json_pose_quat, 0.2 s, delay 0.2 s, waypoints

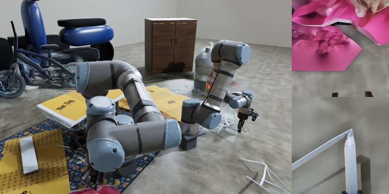R -96 -672 36, 0 1 -100, -44 90 0, 12. L -394 504 375, 15 8 -98, 48 -87 0, 30. Camera -921 611 922, 80 -44 -41, -49 -87 0
{"right": {"position": [-0.096, -0.672, 0.036], "rotation": [0.001, -0.226, 0.974, 0.003], "gripper": 0.012}, "left": {"position": [-0.394, 0.504, 0.375], "rotation": [0.019, -0.964, -0.250, -0.085], "gripper": 0.030}}

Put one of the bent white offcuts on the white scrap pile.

{"right": {"position": [-0.095, -0.672, 0.056], "gripper": 0.045}, "left": {"rotation": [0.021, -0.965, -0.249, -0.081]}}
